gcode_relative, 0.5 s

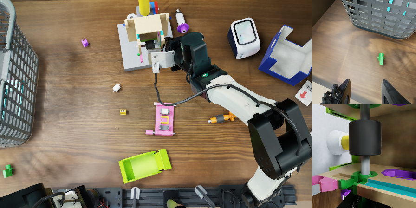R 479 -4 150, 77 41 -48, 50 7 86, 14. L -7 527 200, 67 32 -66, 37 -92 -7, 33. Camera 44 41 903, 29 0 -96, -2 -100 0

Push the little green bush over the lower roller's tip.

T1 G91 G1 X0.0 Y0.0 Z0.0 A0.0 B0.0 C0.0 S0.0
T2 G91 G1 X1.6 Y-3.1 Z-60.5 A-1.1 B-4.5 C-0.8 S32.7
